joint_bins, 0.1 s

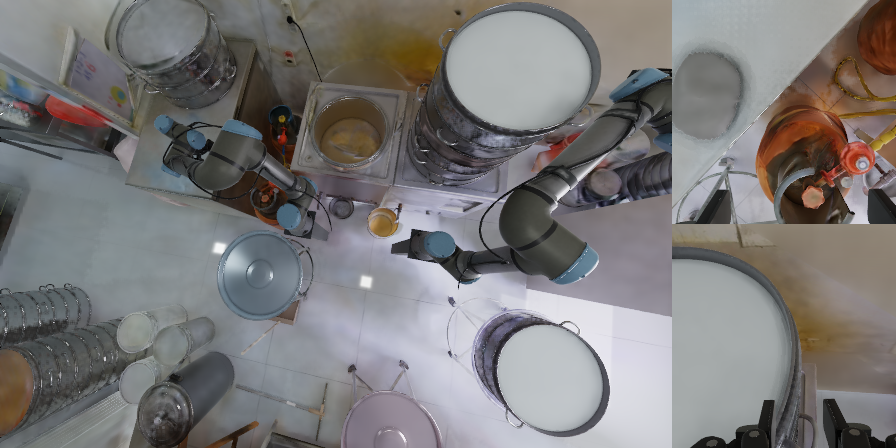R joints -123 -100 -66 -67 117 -30, 564 -733 649, 72 8 -69, 9 -100 -1, 35. L joints -14 -108 -98 -65 91 31, 262 888 226, 0 0 -100, 71 -71 0, 88. Camera -118 -3 1308, 12 12 -99, 19 -98 -10

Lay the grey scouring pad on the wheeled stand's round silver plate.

128 128 128 128 128 128 101 132 118 134 132 128 132 254
